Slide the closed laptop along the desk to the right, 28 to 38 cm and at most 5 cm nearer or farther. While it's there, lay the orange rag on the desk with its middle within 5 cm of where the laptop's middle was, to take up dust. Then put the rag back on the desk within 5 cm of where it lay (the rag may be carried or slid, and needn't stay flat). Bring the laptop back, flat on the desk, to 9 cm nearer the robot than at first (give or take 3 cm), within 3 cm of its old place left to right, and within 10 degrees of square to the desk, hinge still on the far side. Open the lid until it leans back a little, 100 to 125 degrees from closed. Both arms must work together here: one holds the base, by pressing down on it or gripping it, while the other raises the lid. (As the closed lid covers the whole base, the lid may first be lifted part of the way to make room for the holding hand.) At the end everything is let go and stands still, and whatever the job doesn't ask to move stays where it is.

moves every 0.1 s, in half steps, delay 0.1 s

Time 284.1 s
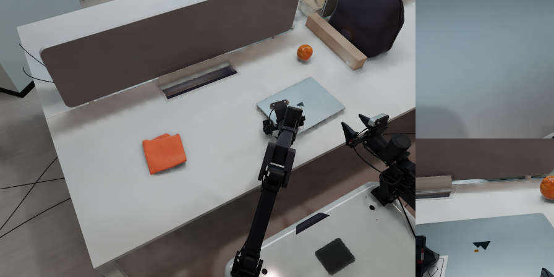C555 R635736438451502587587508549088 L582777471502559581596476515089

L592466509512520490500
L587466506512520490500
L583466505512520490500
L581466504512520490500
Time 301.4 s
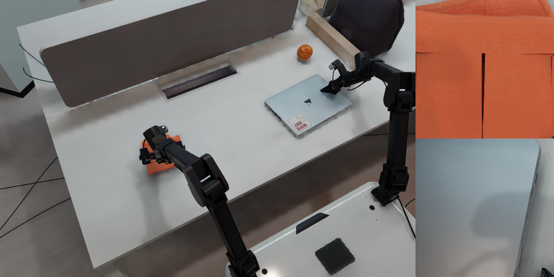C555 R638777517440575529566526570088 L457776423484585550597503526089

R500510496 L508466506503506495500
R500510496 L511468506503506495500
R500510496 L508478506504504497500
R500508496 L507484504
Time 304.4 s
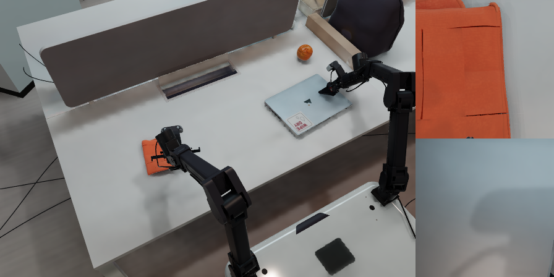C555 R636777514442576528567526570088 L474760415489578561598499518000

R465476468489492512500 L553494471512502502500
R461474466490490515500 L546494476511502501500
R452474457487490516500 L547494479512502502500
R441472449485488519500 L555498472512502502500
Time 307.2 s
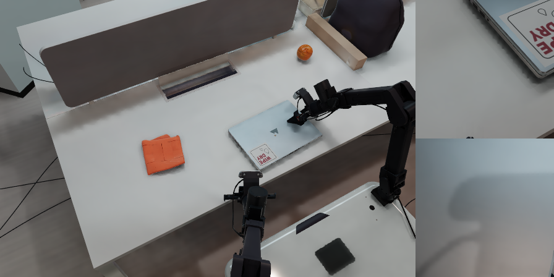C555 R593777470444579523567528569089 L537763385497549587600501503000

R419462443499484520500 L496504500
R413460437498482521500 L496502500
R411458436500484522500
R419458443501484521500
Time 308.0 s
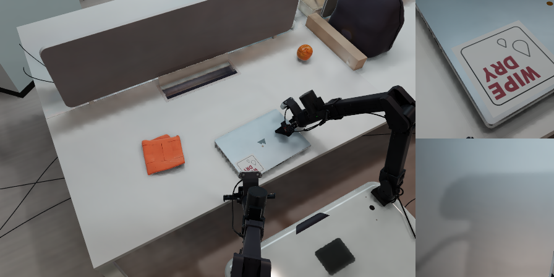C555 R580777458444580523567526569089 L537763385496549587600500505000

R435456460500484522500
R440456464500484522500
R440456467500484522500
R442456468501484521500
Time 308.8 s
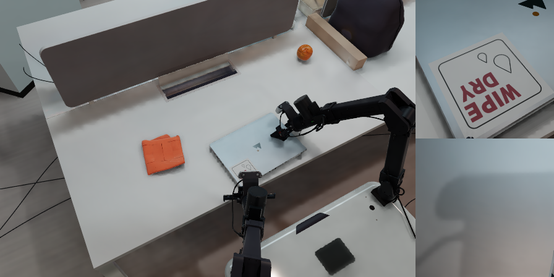C555 R575777453445580524567526569089 L537763385496549587600500505000

R451456477500484522500
R451456477500484522500
R451456477500484522500
R451456477500484522500
R450456479500484522500
R450456479500484522500
R451456477500484522500
R465460484503488520500 L505500494500498500500
R479464493508492515500 L511500488
R497460505510498512500 L513502484
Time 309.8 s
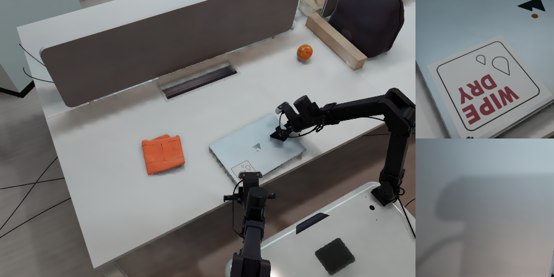C555 R575777452444579525567526570089 L538762385495548588600500505000

R514454516512502508500 L512506481497496501500
R513444518509506509500 L512506481
R511442513502508510500 L509504482
R501448485494516517500 L504504488
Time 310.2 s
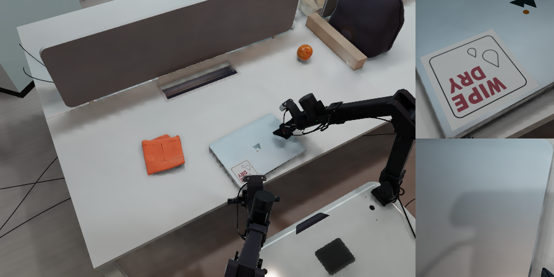C555 R578770453442577527567526569089 L540762382494548588600501507000

R493454465488524523500 L501506494
R486462452485530528500 L500506496
R483462455486534531500 L499504497
R482462457486536531500
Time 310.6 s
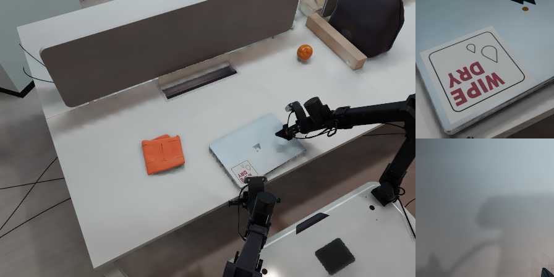C555 R578767444439574528573539557089 L540763381493548587600501507000

R482460457486534531500
R484460458485534533500
R484460458485536533500
R484460458483536532500
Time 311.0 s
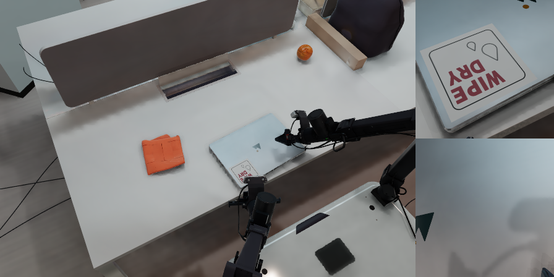C555 R576764432434567534575557534089 L540763381493549587600501507000

R484462458483536532500
R486462457483536532500
R486462457483536532500
R486462457484538535500
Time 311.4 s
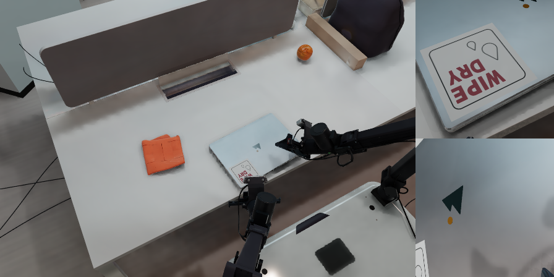C555 R574761420431561539570570513089 L540763381493549587600501507000

R486466457483538534500
R483474462483538534500
R483480468483538534500
R479502480483536532500
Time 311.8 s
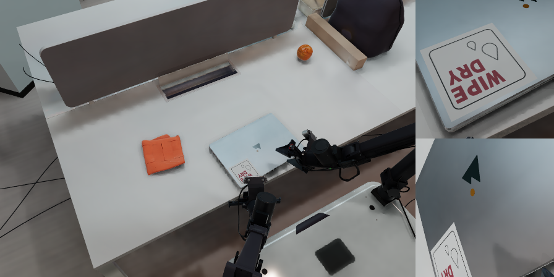C555 R572760410431555547558581491089 L540763381493549587600501507000

R475516487485532528500
R481506497491522522500
R482500504494518520500
R481502506495516518500
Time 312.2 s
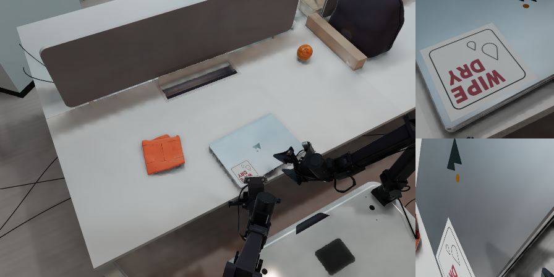C555 R569766407433552552548585478089 L540763381493549587600501507000

R481506506496514516500
R481498506496512516500
R486488506499510515500
R488488505501506512500
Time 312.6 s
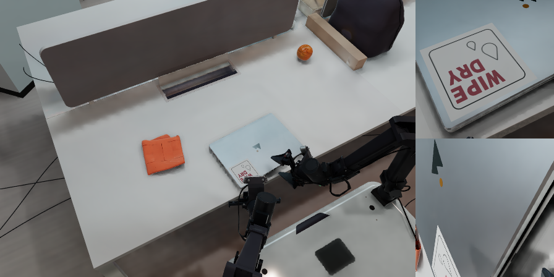C555 R568771407433552554544585473089 L540763381493549587600501507000

R489490508502506510500
R492494507500506509500
R492496507500506509500
R495502506501504507500
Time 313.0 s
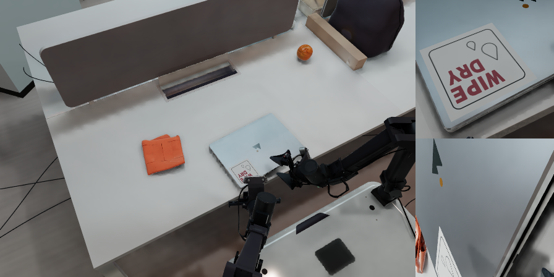C555 R567771407433549555541587472088 L540763381493549587600501507000

R495502504
hold
hold
hold
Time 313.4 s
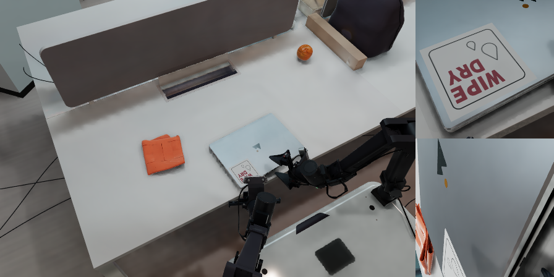C555 R566771408432547556538588472088 L540763381493549587600501507000

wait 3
R499492506
R497482510
R494480515
R489476517
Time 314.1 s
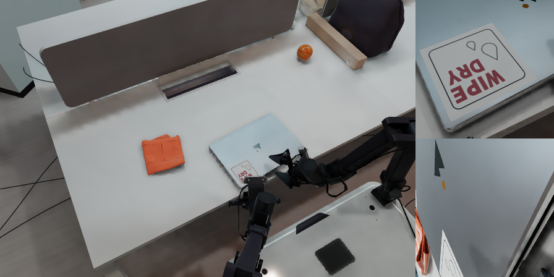C555 R566771409433550555541587471088 L540763381493549587600501507000

R484476519
R482478518503500506500
R480478517503500506500
R480480517503502506500
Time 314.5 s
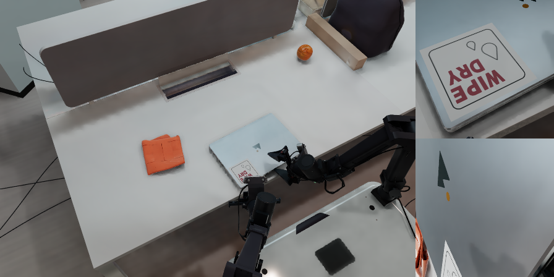C555 R565771412434551555542586471088 L540763381493549587600501507000

R482472513503502511500
R484466510504504513500
R483454511505504516500
R480440512507506522500
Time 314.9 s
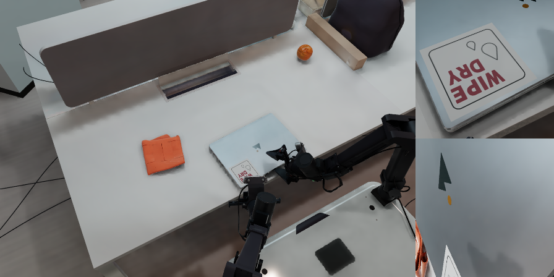C555 R564771412434551555542586471088 L540763381493549587600501507000

R480430512508506520500
R481418515508506520500
R479402519508508520500
R476388524509510522500
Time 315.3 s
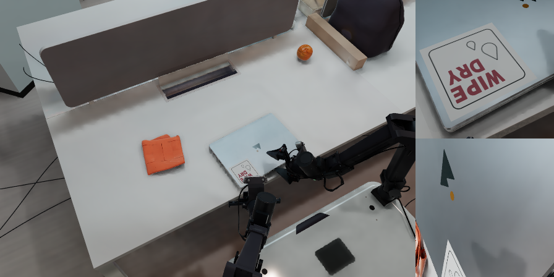C555 R564768411434554553545584471089 L540763381493549587600501507000

R475380530510512525500 L498510517
R474378534510512525500 L493522535
R471378539511512526500 L492524554
R472378542511512526500 L492520568507500499500
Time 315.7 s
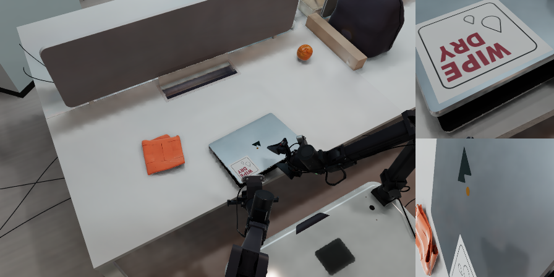C555 R563760412435554553546584471089 L539768384492552585600502508000

R476398537511510526500 L497502550510500498500
R479402536510510525500 L499498542510500498500
R475400539510510523500 L497510541507502499500
R476398542512512524500 L496514534
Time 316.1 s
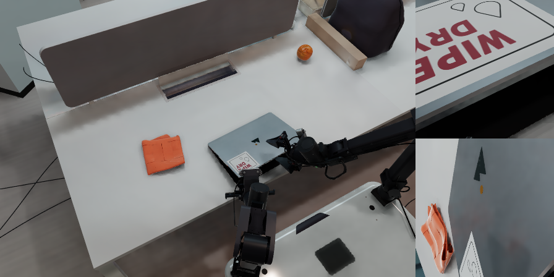C555 R561752414434554552546584470089 L538773394492551585600501508000

R477402540512512524500 L499506524507502499500
R483418534510512523500 L500506513
R484426530510512523500 L501508507
R485430528510512523500 L501512498497500501500
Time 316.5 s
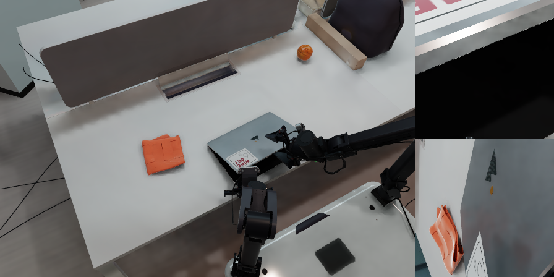C555 R560749416434554553545584470089 L537776397493549587600500508000

R485432528512512524500 L499518488492500503500
R485432528512510524500 L497524485487500503500
R485432528512512524500 L496528482486500502500
R485432528512512524500 L498532479483500502500
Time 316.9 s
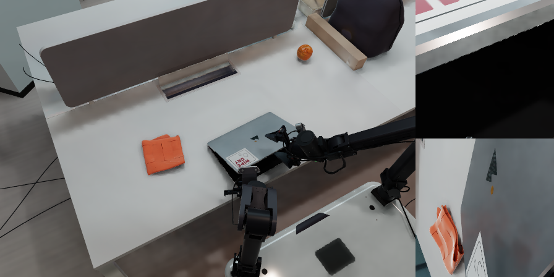C555 R560749416434554553545584470089 L537776397493549587600500508000

R485432528512512524500 L499536475482502504500
R485432528510512523500 L497542471480502503500
R485432528512512524500 L495544470480500503500
R485432528510512523500 L497542471480502503500
